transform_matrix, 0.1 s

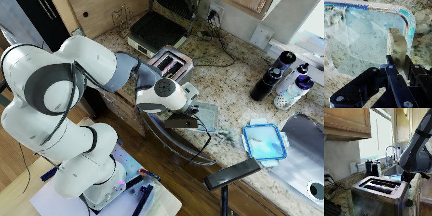R 437 -119 88, 34 -17 -93, -48 81 -33, 18. Camera 40 -292 984, 34 29 -90, 64 -77 -1
matrix: -0.809 -0.482 0.335 0.437 -0.556 0.813 -0.173 -0.119 -0.189 -0.327 -0.926 0.088; gripper: 0.018

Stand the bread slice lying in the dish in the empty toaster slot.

matrix: -0.810 -0.480 0.336 0.438 -0.554 0.815 -0.172 -0.120 -0.191 -0.326 -0.926 0.100
